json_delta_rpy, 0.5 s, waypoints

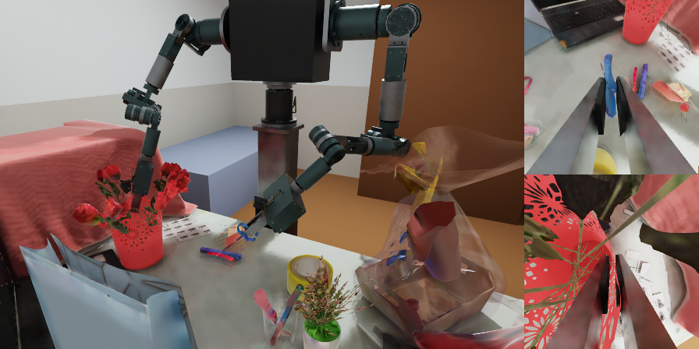R 529 -246 142, 29 -17 -94, -64 -76 -6, 5. L 493 157 166, 34 -62 -71, -83 -55 9, 9. Base. Head 0 58. Camera 1078 537 569, -81 -48 -34, -51 86 0

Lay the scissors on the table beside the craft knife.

{"right": {"position": {"x": 0.0, "y": 0.1, "z": 0.0}, "grip": 0.00}, "left": {"position": {"x": -15.7, "y": -63.3, "z": -82.4}, "rotation": {"roll": -16.1, "pitch": -2.5, "yaw": 3.5}, "grip": 0.04}, "head": {"pan": 0.0, "tilt": -0.1}}
